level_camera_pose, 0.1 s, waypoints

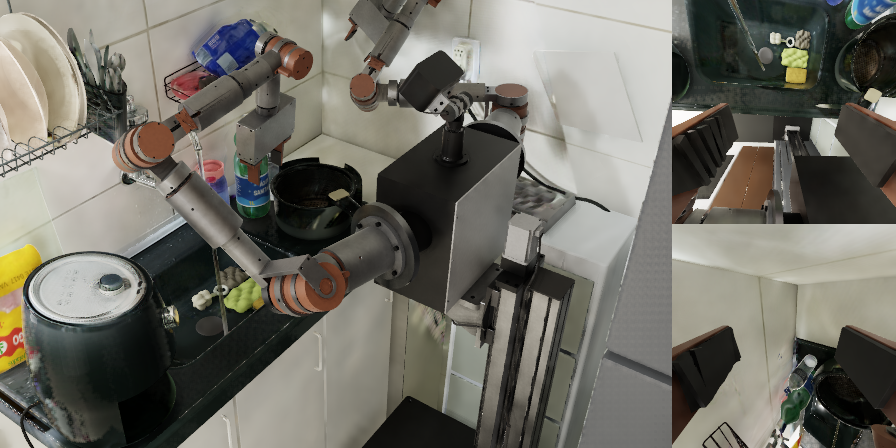R 64 806 2039, -47 81 36, 65 59 -48, 72. L -148 823 1410, -8 99 13, 52 -7 85, 72. Camera 1168, 0 56 83, 100 0 0
R516701760453581536565559452072 L463706603492599513552493585072

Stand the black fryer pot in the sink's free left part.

L483728633489599504526499597072
